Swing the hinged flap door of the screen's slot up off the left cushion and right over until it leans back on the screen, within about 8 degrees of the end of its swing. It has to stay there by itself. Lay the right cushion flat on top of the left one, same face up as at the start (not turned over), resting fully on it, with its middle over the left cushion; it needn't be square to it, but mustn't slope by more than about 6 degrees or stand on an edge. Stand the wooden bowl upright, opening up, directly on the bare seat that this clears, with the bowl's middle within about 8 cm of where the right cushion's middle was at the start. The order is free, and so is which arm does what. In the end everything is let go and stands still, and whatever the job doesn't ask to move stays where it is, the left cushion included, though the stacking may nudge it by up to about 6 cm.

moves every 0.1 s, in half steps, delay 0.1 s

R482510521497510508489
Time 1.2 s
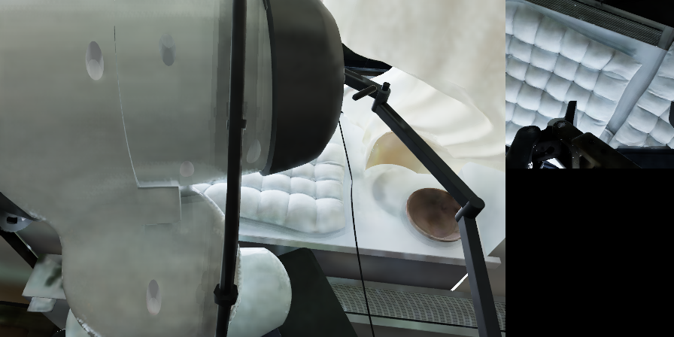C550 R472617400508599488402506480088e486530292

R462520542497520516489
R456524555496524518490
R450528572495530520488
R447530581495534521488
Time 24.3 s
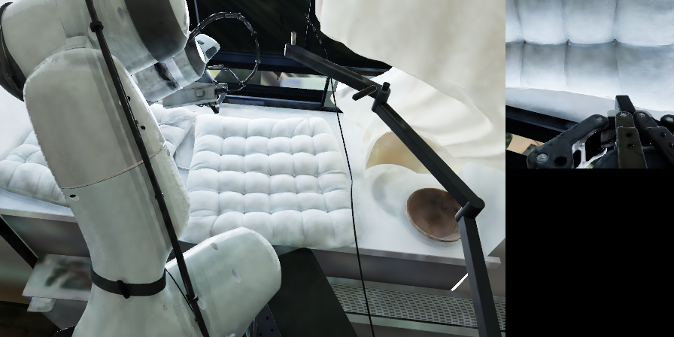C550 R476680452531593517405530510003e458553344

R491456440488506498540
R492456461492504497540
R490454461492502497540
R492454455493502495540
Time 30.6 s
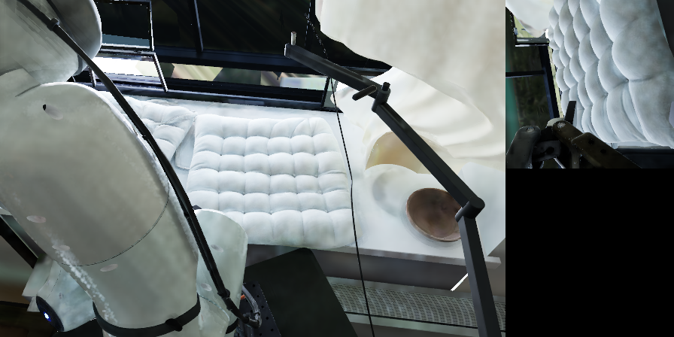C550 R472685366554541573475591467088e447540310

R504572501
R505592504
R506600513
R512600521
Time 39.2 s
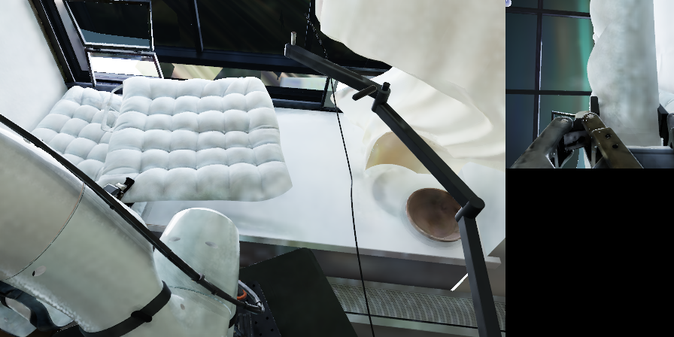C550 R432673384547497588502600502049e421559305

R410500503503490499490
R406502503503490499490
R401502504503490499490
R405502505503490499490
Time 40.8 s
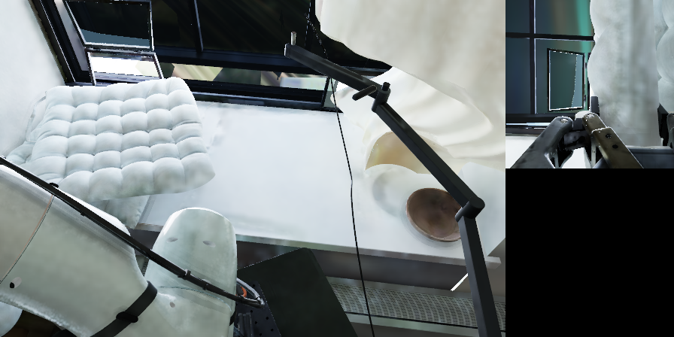C550 R390679384536498593502600502049e411571301

R472518507504492499490
R474514508504492501490
R474516508503492503490
R475518506503492503490
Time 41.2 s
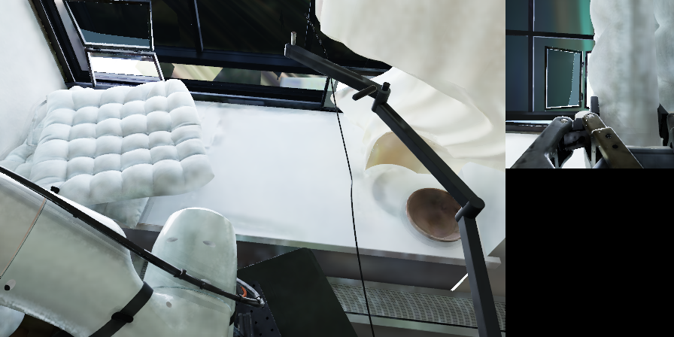C550 R390682384535496593503600503049e410574301

R477522507501492503490
R477524507501492504490
R477522505501492504490
R477520505501492504490
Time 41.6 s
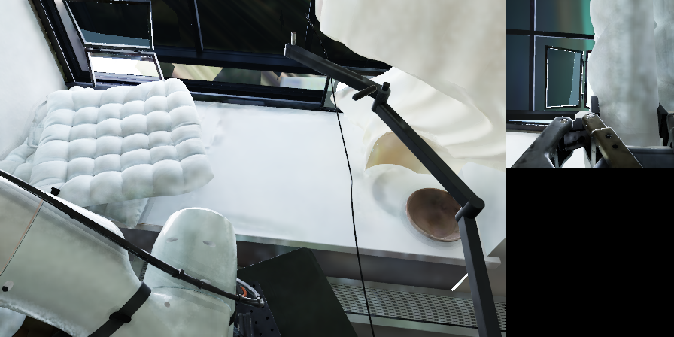C550 R389683384535495593504600504049e409576301

R477518505500492506490
R477516505498492506490
R477516505498492506490
R477514505498492506490
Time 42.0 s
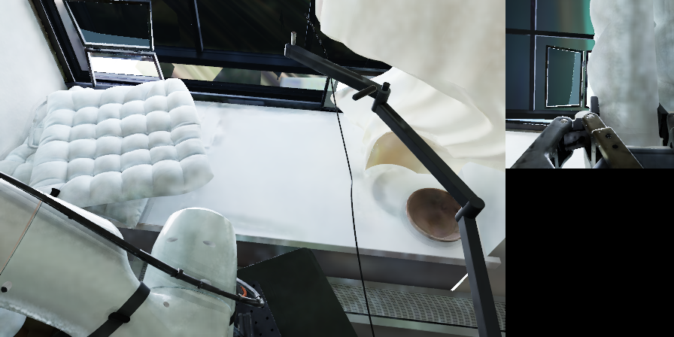C550 R389684384535495593505600504049e408577301

R480514504498492506490
R484514503498494506490
R490512503497496503490
R495510502
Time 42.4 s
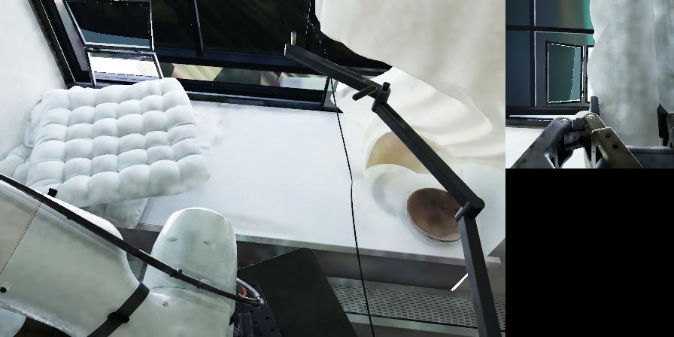C550 R387684385533494594503600505049e408578301

R497508501
R499508502
R502506501
R502506501
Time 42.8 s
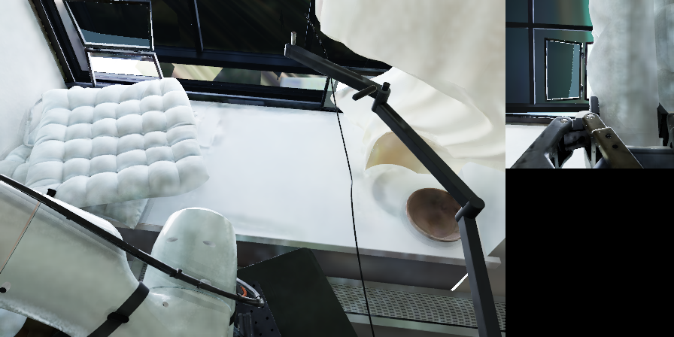C550 R386685385532495595503600505049e408578301

R504506499
R504506499
R504506499
R504504499
R504504499
R504504499
R504504499
R504502499
R504502499
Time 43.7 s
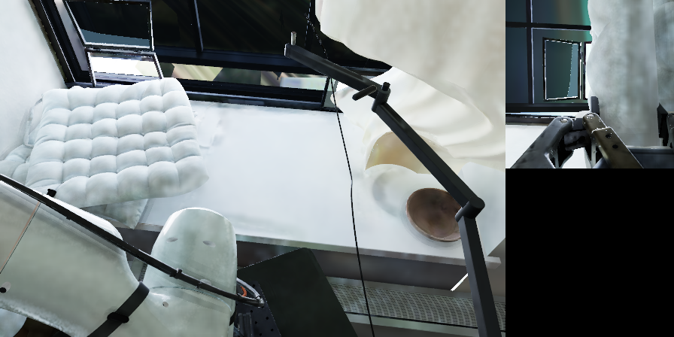C550 R386685385532495595502600504049e408578301

R504502499498502499536
R504502499500502500536
R504502499500502500536
R504498499500500500528
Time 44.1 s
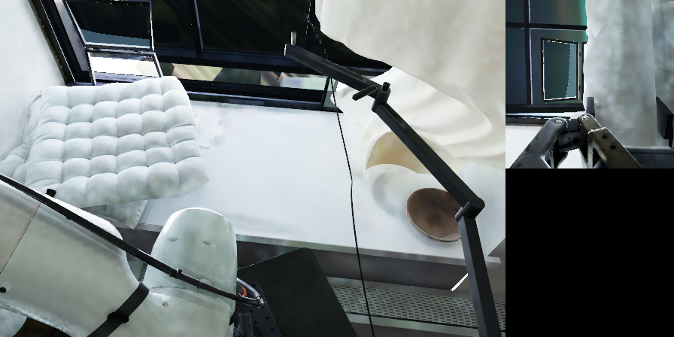C550 R386687385532498595501600502067e408578301

R503490497503500499518
R503486497505500498508
R503486497
R503486497
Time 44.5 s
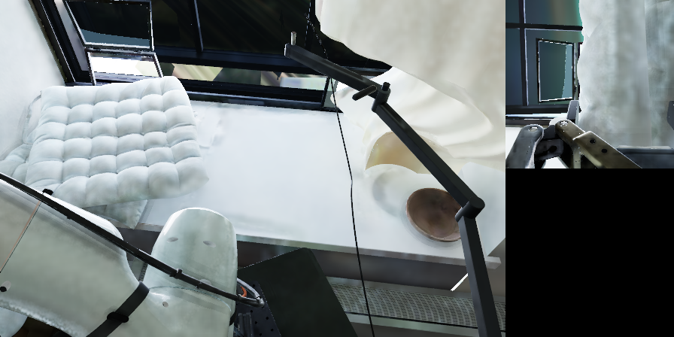C550 R386687385532498595501600501085e408578302

R501486496
R501488496
R499492496
R499494496
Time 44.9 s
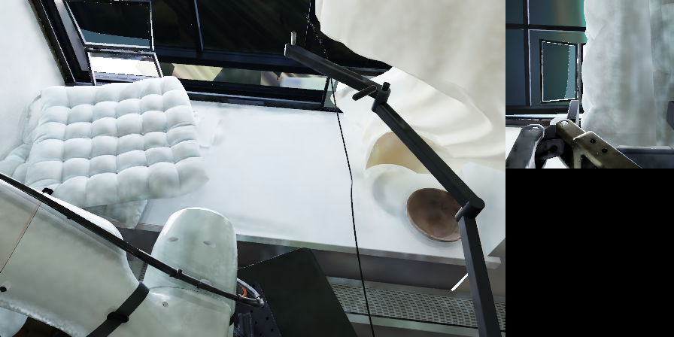C550 R387686385532496595502600503084e408578302

R499496497
R507498479
R517500464
R525500447
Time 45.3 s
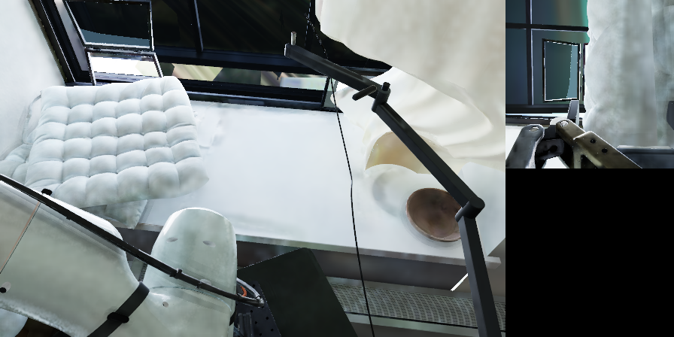C550 R388686383532496595503600504084e408578300

R527498440
R533484442499502502500
R540472446
R547444463499508504500
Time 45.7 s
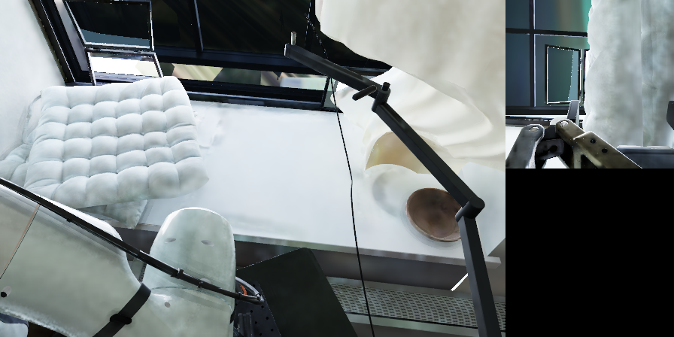C550 R392685374533495594503600504084e409575297

R554422478499512504500
R556406490499516504500
R560398493497518503500
R543426498495512502500
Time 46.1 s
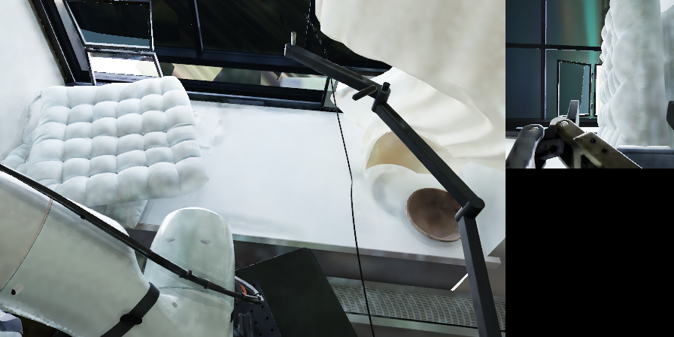C550 R400673370539493592502600506084e414567296

R525456500494508500500
R513482505494504498500
R507498505494502498500
R504504506494502498500
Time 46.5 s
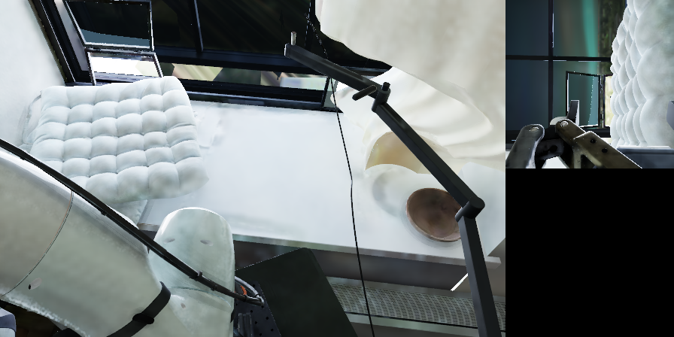C550 R403667369541494591501600506084e418560296

R502506507
R500504506
R496504505
R495504502
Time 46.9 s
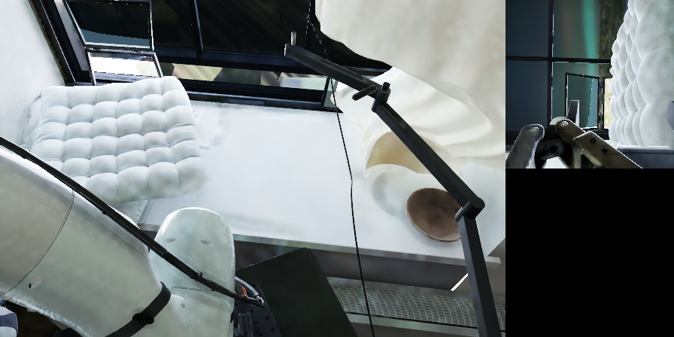C550 R404667370542495591503600505084e419560297

R493506502
R496504501
R496504501
hold
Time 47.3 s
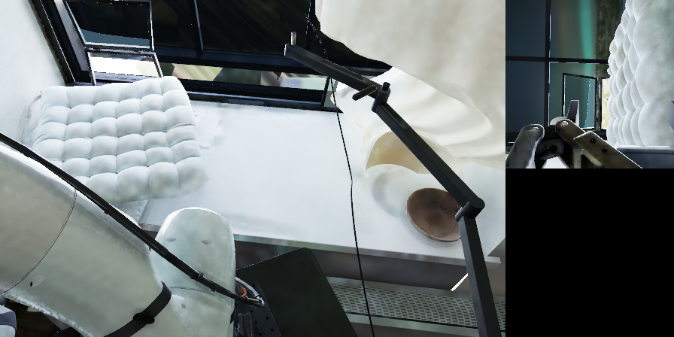C550 R403668370542496591502600503084e419559297

hold
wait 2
R526488505492510506500
R554476508483522513500
R552476508483522513500
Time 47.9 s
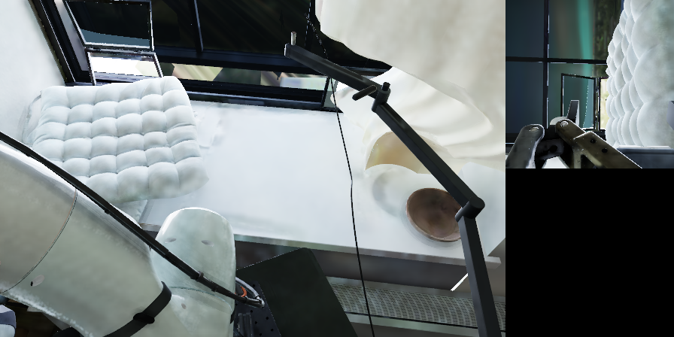C550 R405668371545499589500600501084e421557298

R569464507477526517492
R581460505474530519492
R568468498480524514494
R577466499478524516495
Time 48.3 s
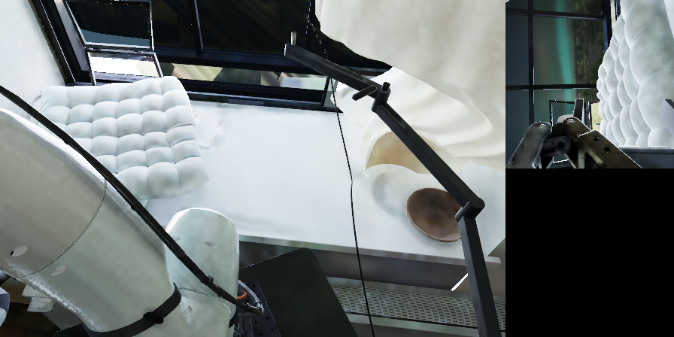C550 R413663373557512581491599491076e430549302

R585468498474528519495
R575474496480524516495
R582474501480524516495
R590476502480524516495
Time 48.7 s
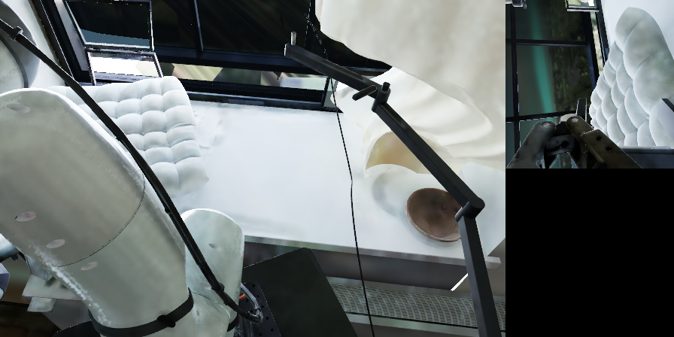C550 R422659374565525572482597483071e441542304

R597480502480526516500
R604484504482524515494
R608488506485522512494
R609492504488520511495
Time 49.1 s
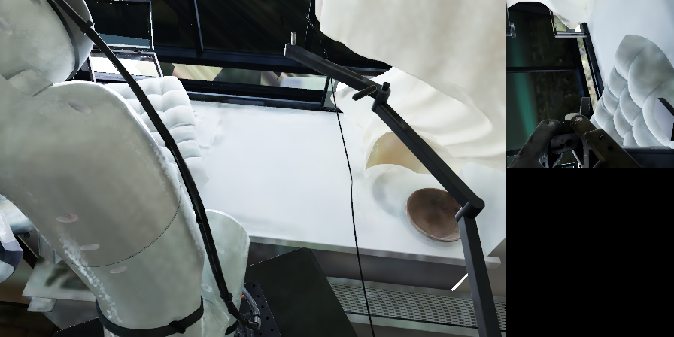C550 R436656377571535561473594477059e453536305

R587498498490516509500
R585500500493514508494
R588502503495512507494
R597504508495512507494
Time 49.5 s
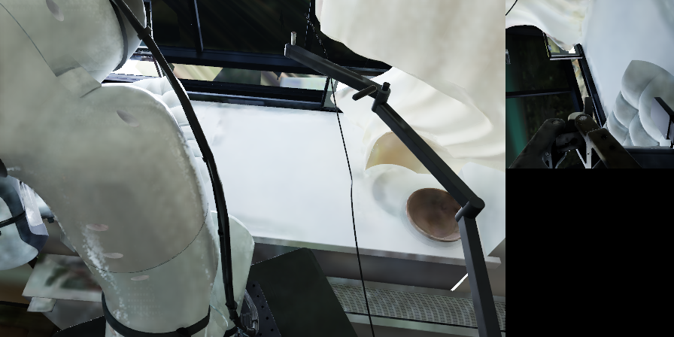C550 R448656378574540554468592477055e461533305

R580504509496508505500
R583502512496508505494
R585502512498508506494
R594502516497510508500
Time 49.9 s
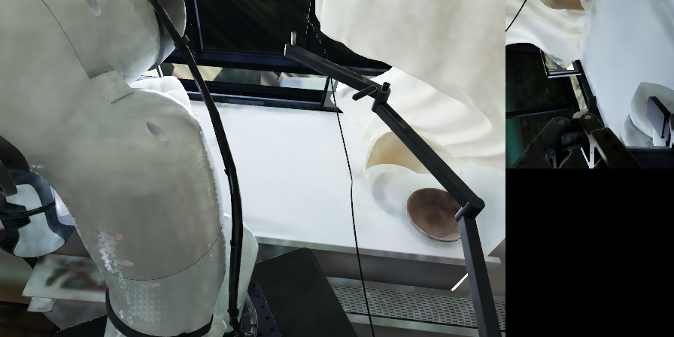C550 R461657380577543548464590477047e468532305

R578502512498508506500
R581502511498508506495
R583502510496508505495
R593506511496510505500
